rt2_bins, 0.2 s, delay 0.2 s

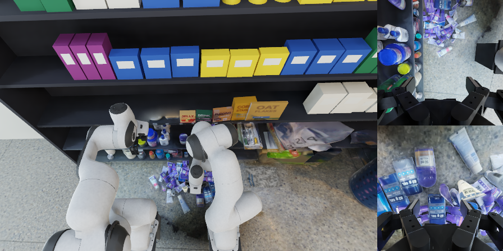R 243 -82 -91, 7 0 -100, 7 100 0, 68. L 334 231 319, 2 -2 -100, -100 -3 -2, 85. Camera -165 -40 1250, 56 0 -83, -1 -100 0

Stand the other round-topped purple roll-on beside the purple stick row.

0 115 121 115 116 143 129 51 128 128 128 128 128 128 0
